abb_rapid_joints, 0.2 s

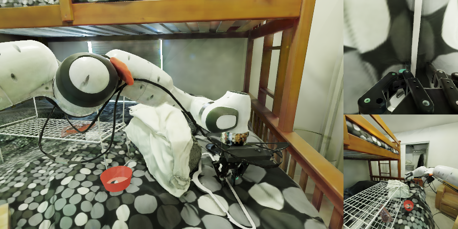R joints 6 72 -25 -51 27 118 -77, 772 -88 32, -3 1 -100, -87 49 3, 33. Camera 224 -469 501, 57 76 -30, 80 -60 -1
MoveAbsJ [5.9,71.9,-24.7,-50.8,27.4,117.7,-76.6], vmax, fine, tool0;
g_MoveTo 32.6;

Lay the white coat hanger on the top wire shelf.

MoveAbsJ [5.7,72.7,-24.6,-50.1,27.5,119.2,-76.6], vmax, fine, tool0;
g_MoveTo 32.3;
